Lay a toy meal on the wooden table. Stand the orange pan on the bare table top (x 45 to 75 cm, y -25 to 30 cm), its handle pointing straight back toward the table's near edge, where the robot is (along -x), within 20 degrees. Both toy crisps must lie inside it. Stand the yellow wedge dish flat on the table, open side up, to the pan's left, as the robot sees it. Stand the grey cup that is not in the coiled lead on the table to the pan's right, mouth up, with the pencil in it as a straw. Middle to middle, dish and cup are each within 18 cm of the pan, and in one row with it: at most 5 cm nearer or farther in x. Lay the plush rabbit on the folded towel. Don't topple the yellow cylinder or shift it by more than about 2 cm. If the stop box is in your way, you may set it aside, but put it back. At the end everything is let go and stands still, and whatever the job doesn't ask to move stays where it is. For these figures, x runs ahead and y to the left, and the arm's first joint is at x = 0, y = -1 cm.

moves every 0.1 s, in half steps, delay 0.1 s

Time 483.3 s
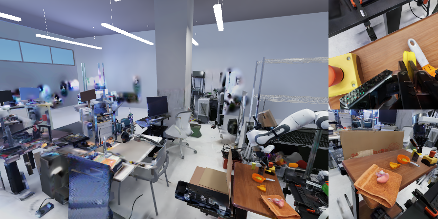C513 R723699545535587465424505435009e775576501

R431518505499516497491
R438520506499514497491
R443522504498514499491
R450524503498512499491
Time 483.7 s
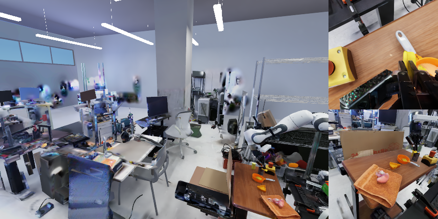C513 R715697545533587464421505439009e772580502

R457524502498512499491
R462524502498510499491
R462522500498510499491
R462522500498510499491
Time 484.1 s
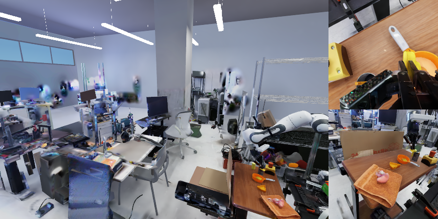C513 R711697546532588464419505441009e771582502

R465522499498510499491
R470524499498508499491
R477526498496508498491
R481526498496508498491
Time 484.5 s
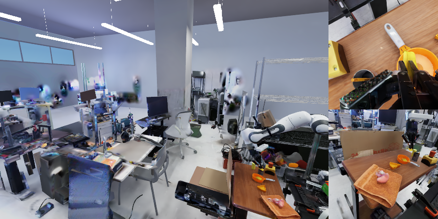C513 R709697546531588464419505442009e770583503

R483526499496508498491
R483526499498506499491
R483526499498506499491
R487524500
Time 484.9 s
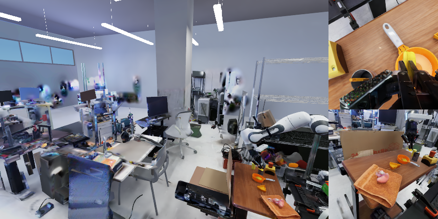C513 R708697546531587463418505443009e769584503

R491518500
R495508502
hold
R499494502
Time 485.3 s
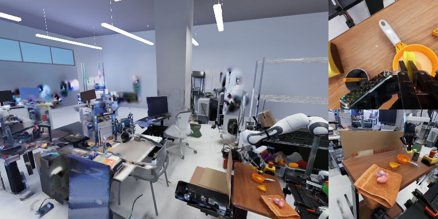C513 R706701546531587462417506444009e768587504

R502494501
R503496499
R504498497
R504498495
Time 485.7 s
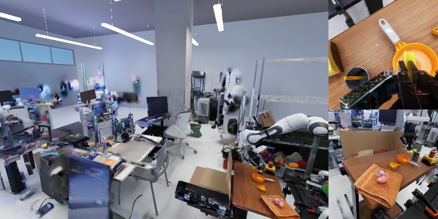C513 R706700546531587462417505445009e768587505

R504498497
R504498497
R504498497
R504498497
R504498497
R504498497
R504498497
R504498497
R504498497
R503498499
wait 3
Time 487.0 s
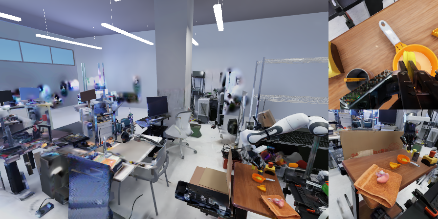C513 R706700546531587462417505445009e768587504

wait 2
R487514490496506498491
R475524477494512495491
R465540470492518494491
R463552471491518491491
R465554481493516492491
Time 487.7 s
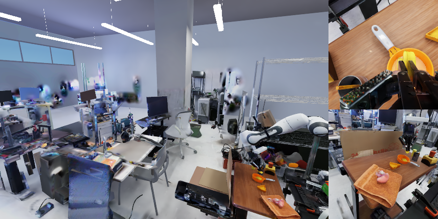C513 R704702542530586458414505449009e767588505

R470552493494512495491
R477546502495508496491
R481540509497504496491
R482536509
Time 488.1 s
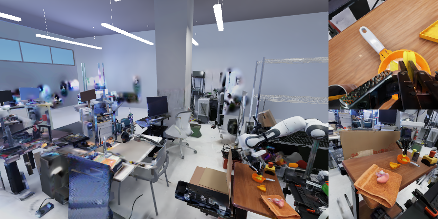C513 R702708539530584454412506453009e765593506

R484526510
R484526510
R484526510
R484530510
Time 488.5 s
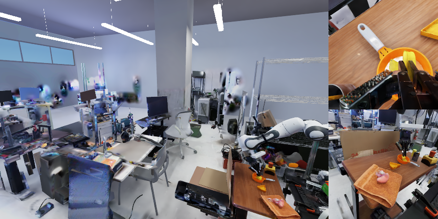C513 R702710539530584454412506453009e764595506

R485532508
R484528510
R484522510
R483518512
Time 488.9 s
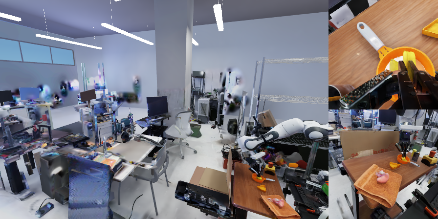C513 R702712539531583454412507453009e763596506

R481516511
R482516509
R484516510
R487516509
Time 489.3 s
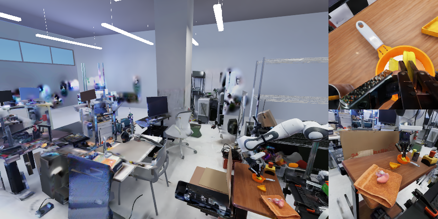C513 R702713539531583454412506453009e763597507

R489510508
R493504506
R496498500
R499494497
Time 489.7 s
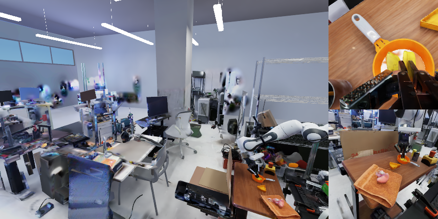C513 R700715540530584454411506454009e762600508

R502492496
R504494497
R505496498
R505498498
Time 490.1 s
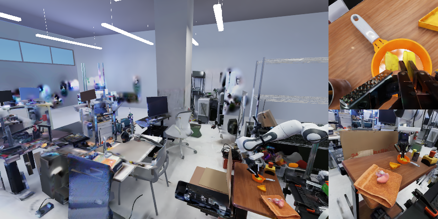C513 R700715540530583453411506454009e762600508

R505498498
R504498500
R504498500
R504498500
R504498500
R504498500
R504498500
R504498500
R503498499
hold
R503498499500500500514
R503498499500500500511
R503498499500500500511
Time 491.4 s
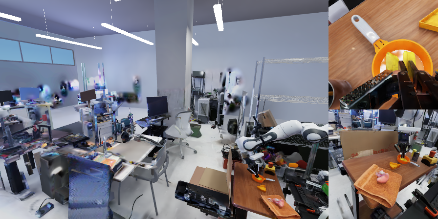C513 R700715540530583453411506454010e762600508

R500498500502500501509
hold
hold
hold
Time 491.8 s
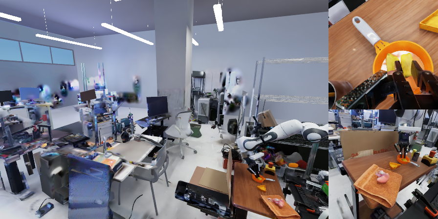C513 R701714540530583453411506454020e763599508

R497504501
R497504501
R497504501
R496504503
R497504501
hold
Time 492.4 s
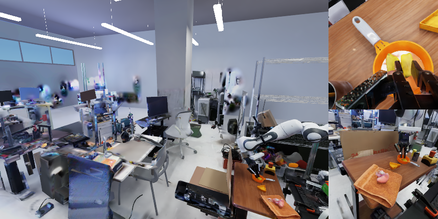C513 R700714540530583453411506454020e763599508

hold
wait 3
R500478500
R500456500
R511438505502502501500
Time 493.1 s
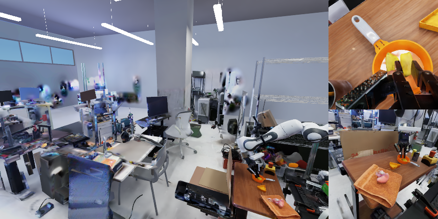C513 R700714540529584454411506454020e763598507

R523426508502504501500
R547428518505506503500
R565436526509508504500
R578446532512510508500
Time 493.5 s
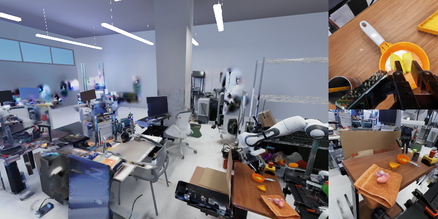C513 R702705543526586456410505456020e766591506

R586454534514510509500
R588456533513508510500
R588458533513508510500
R586458534515508511500
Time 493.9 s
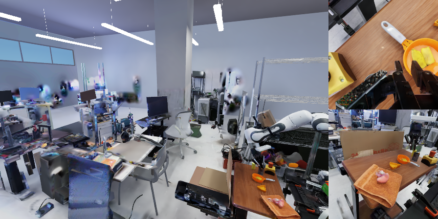C513 R713698550520590461407505463020e774579503

R585458535515508511500
R583458535517508510500
R581458536517508510500
R581458536517508510500
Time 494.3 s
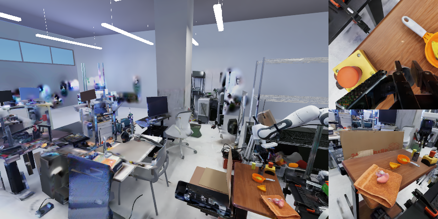C513 R725693557514594468405504470020e783569500

R576460536515508509500
R554468525512504508500
R548472525510502507500
R540476523511502505500
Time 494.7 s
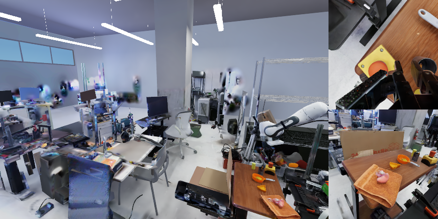C513 R736688562508596474403502476020e792562497

R536478526511502505500
R533478524509502504500
R529480523507500503500
R523480522507500503500
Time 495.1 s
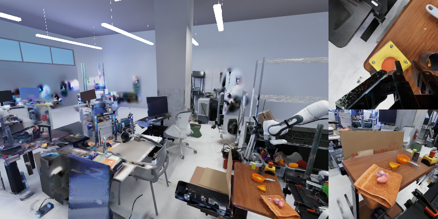C513 R741685564505597478402501479020e796559495

R519482520508500502500
R517484521506498501500
R515484520506498501500
R515486520506500501500
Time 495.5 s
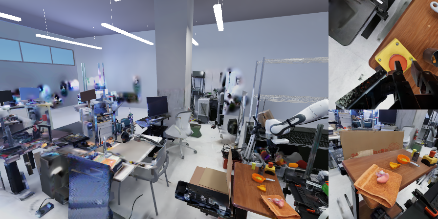C513 R744684566504598480402500480020e799558494

R513486519
R508488517
R504490515
R502492514
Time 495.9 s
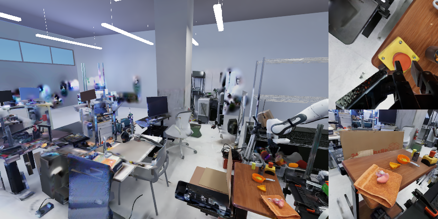C513 R746683566503598481402500481020e801557493

R500492513
R499492515
R499492513
R498494510
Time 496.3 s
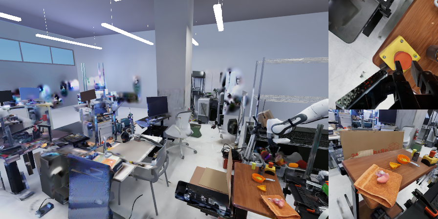C513 R747683567504598482402500480020e801557493

R495496506
R493498506
R494500504
hold
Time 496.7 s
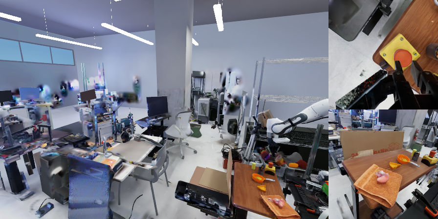C513 R746682568503598483402500480020e801557493

hold
R502504501
R502504501
R502504501
R500504500
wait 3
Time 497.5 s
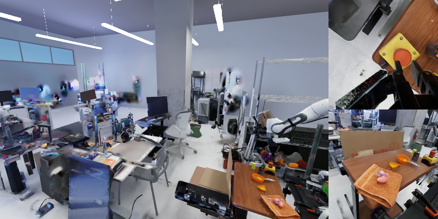C513 R746682568503598483402500480020e801557493

hold
hold
hold
hold
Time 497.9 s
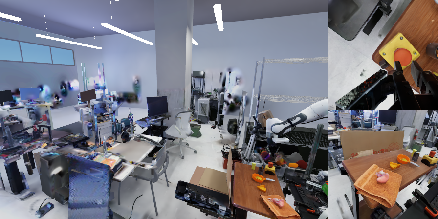C513 R746682568504598483402500480020e801557493

hold
hold
R498524495500500500535
R496548494500500500535
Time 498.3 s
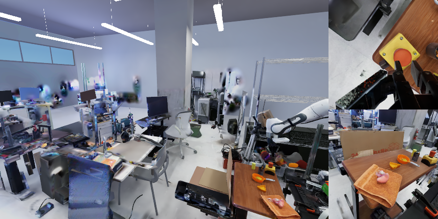C513 R746682568504598483402500480022e800557494

R493572490499500502532
R490584493501500503522
R489576495502500505513
R492566498504500506500
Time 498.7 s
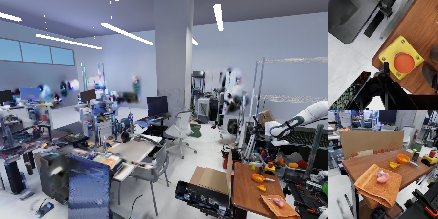C513 R746690567506598481402502480054e797560496

R494554499504500506500
R496544500503498508500
R497538501503498508500
R497528501503498508500
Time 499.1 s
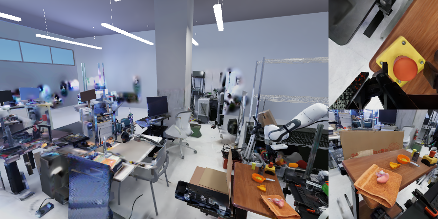C513 R745698566507598482402503480056e793562498

R499526502503498508500
R497524501503498508500
R497524501503498508500
R497526501503500508500
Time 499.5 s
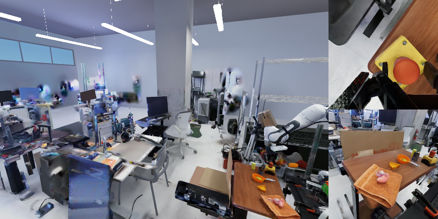C513 R745701566507598482402503480056e791564499

R499524502503500508500
R499520502503498508500
R499514502503498508500
R499510502503498508500
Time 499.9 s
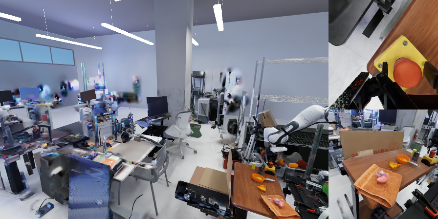C513 R745703566507598481402503480056e790565500

R499506502503498508500
R499506502503498508500
R499506502503498508500
R500504500502500505500
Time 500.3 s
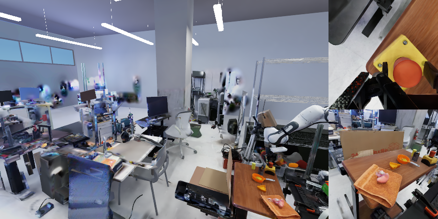C513 R745704567505598482402502480056e790565500

hold
hold
hold
R499496497
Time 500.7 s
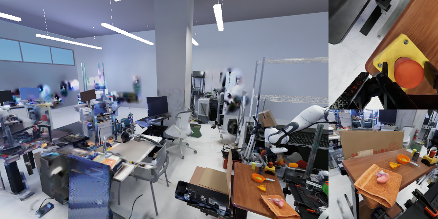C513 R745705567504598483402500480056e790565500

R501496498
R501496498
R501496498
R501496498
R501496498
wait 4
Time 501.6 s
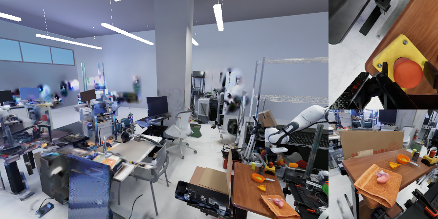C513 R745704567503598483402500480056e791564500

hold
R500500500500500500460
R500500500500500500460
R500500500500500500460
R500500500500500500460
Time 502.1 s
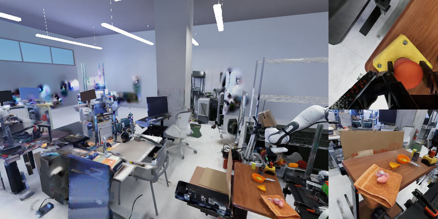C513 R745704567503598483402500480040e791564500

R500500500500500500462
R500500500500500500462
R500500500500500500462
hold
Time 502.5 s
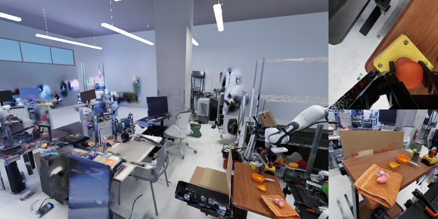C513 R745704566503598483402500480038e791564500

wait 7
R508482497
R515462492
R541456479
R564454466
R585460456
R593466448
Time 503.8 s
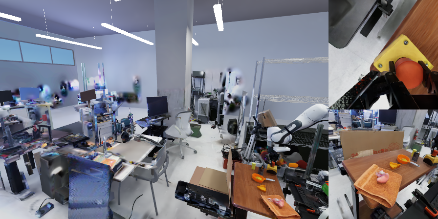C513 R749701564503598482402499481038e795561497

R594472447
R593476448
R592478450
R591478452
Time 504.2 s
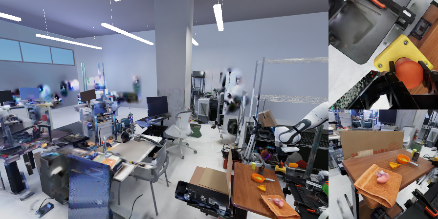C513 R763698556504598481402500481038e805555492

R590480454
R589480456
R587482455
R587486457
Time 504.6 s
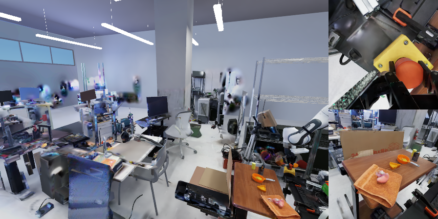C513 R776698548504598481402501481038e815552487

R572506463
R557522472
R537522487
R522530499
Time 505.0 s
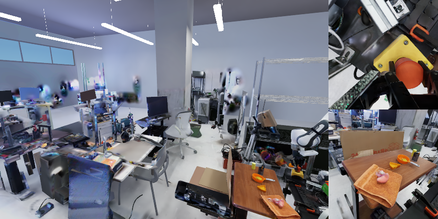C513 R787700541503598481402500481038e823550483

R511532510
R508536517
R505532518
R507530519
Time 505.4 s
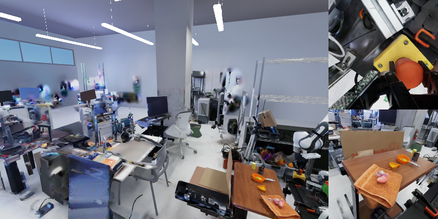C513 R789704540502598482402499480038e821550484

R508526521
R506524520
R506520520
R510518520
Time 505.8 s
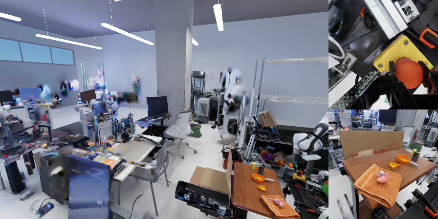C513 R790707540503598482402499480038e818551486

R512516521
R512514521
R510510520
R509508519
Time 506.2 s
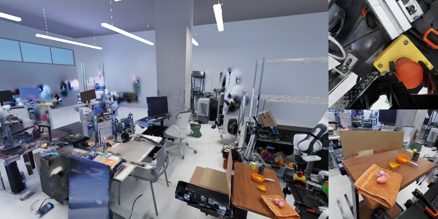C513 R791709540503598482402499480038e817552488

R507506519
R507504519
R505504518
R505504518
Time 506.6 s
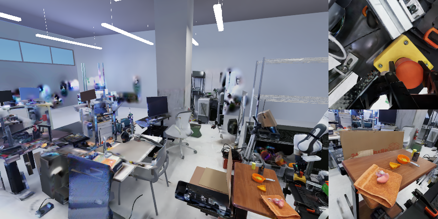C513 R791709540503598482402499480038e816552488

R503504517
R502502514
R499500513
R496500509
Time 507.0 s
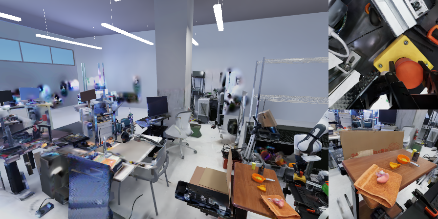C513 R792710542503598483402500480038e816552489

R496500505
hold
R497500496
R498500495
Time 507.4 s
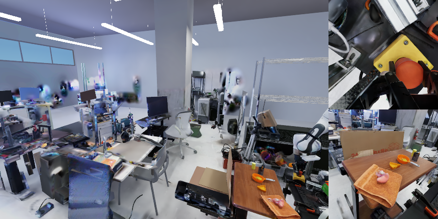C513 R792710543503599483402500480038e815552489

R498500495
R500500496
R500500496
R502500496
R502500496
R502500496
R502500496
R502500496
R502500496
R502500496
R502500496
R502500496498502499516
R502500496498502499516
R502500496500502500516
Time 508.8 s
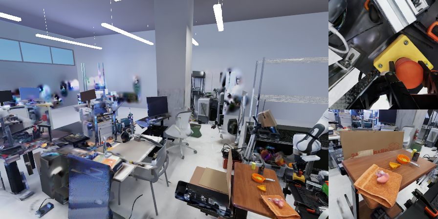C513 R792710542503598483402500480041e815552489

R498500499500502500510
R497498501
hold
hold
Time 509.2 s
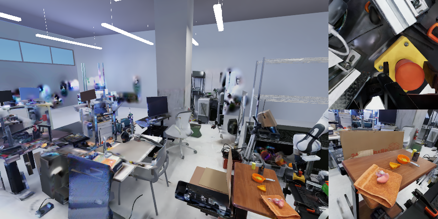C513 R792710542503598482402500481054e815552489

hold
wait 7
R499480502
R499462502
R497442501
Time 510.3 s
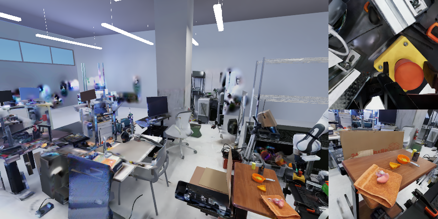C513 R792709542503598482402500481054e816552489

R496428500
R485420499
R475418497
R470426497
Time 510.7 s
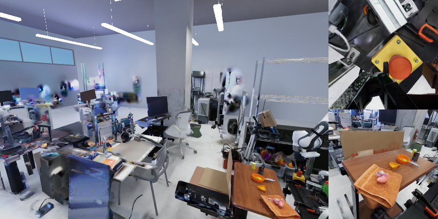C513 R789701542503598482402500481054e823550483

R467434495
R478458496
R490476498
R502490501
